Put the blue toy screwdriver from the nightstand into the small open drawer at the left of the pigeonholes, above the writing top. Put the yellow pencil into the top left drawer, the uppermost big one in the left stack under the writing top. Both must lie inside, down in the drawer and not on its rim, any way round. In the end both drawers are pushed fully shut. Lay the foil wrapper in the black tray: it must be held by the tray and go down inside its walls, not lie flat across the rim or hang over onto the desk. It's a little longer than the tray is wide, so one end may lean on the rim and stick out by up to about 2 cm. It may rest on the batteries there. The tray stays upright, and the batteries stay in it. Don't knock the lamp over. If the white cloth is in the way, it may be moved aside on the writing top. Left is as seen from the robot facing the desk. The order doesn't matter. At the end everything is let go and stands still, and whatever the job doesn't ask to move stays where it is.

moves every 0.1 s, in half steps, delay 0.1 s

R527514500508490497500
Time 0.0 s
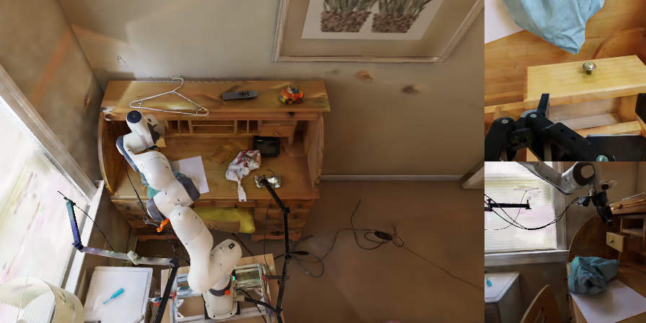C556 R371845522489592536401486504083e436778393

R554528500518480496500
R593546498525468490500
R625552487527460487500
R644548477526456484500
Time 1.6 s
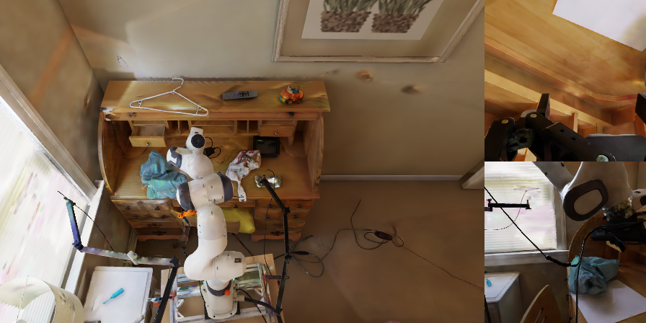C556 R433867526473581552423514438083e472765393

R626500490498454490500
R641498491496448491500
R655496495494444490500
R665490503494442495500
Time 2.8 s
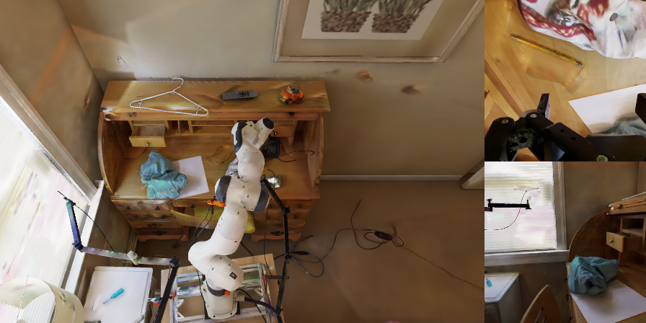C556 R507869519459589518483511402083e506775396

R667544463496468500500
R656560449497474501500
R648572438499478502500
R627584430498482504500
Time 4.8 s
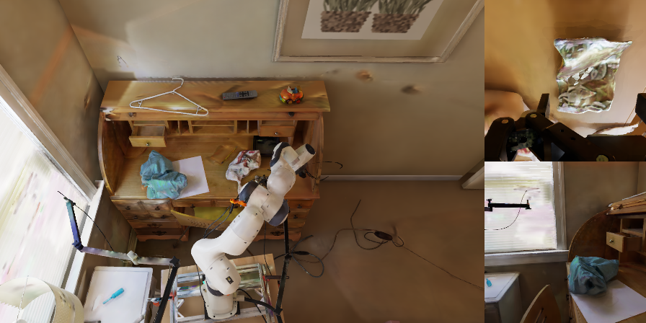C556 R553899492455589507501509400083e526790394

R500496496
R500498496
hold
hold
hold
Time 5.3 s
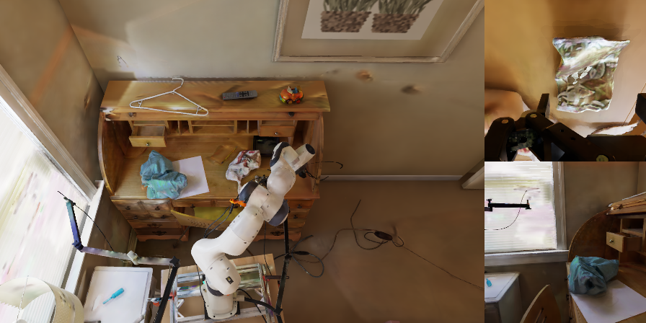C556 R553899492455589507501508400083e526790394

hold
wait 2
R503508504504498500500
R504516504508496497500
R503526504508496497500
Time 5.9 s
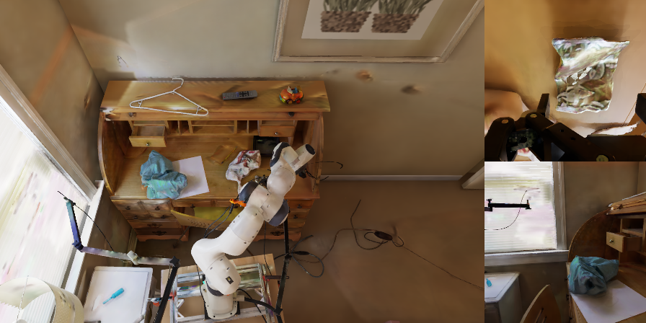C556 R553900492456589508502510401083e526790394

R499530502
R497532501
R498532504
R499534506
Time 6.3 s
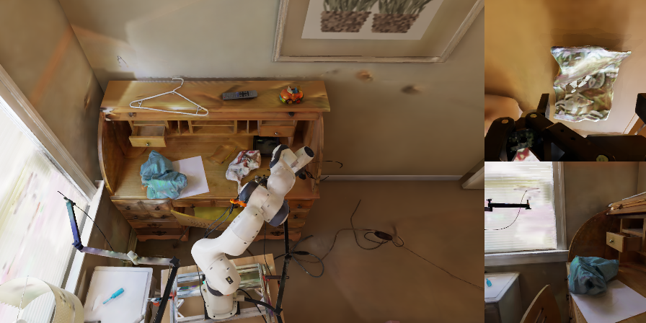C556 R553903491457590509504512401083e527790393

R500538509
R502542510
R502546510
R502546510
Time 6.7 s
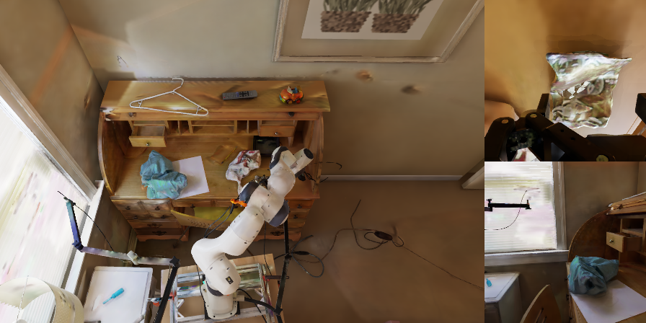C556 R553907490457590509504512401083e527791394

R503546513
R503544513
R502544514
R503534515
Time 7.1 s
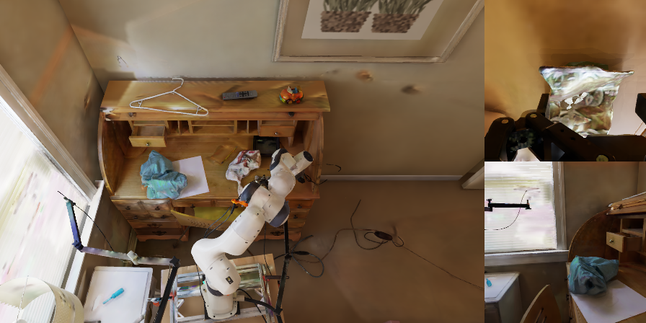C556 R553912490456589509504512401083e528793394

R503526515
R505518516
R504514518
R504514518
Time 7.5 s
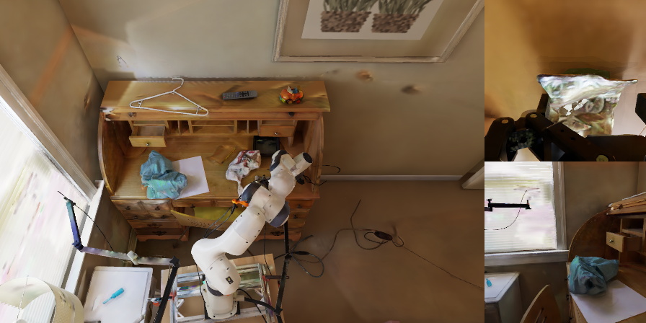C556 R553913490456589509503512401083e528795395

R504514518
R503512515
R503510513
R500506509
hold
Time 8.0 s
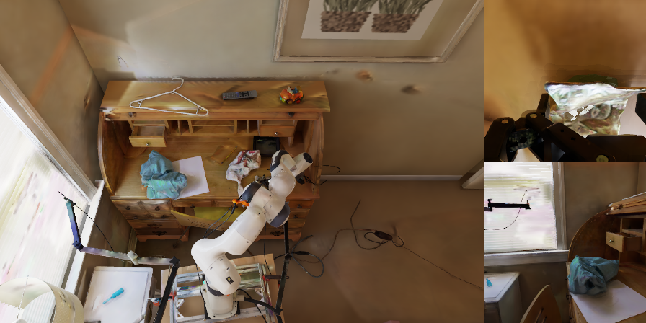C556 R553915492456589510503513401083e529797396

hold
R500496496
R499494493
R499496493
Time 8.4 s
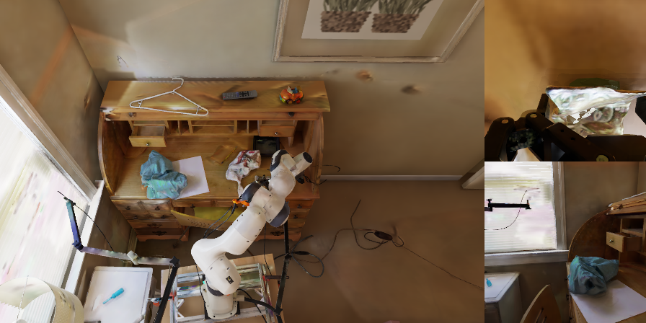C556 R554915493456589510503513401083e529798396

R498496495
R498496495
R497496496
R499496497
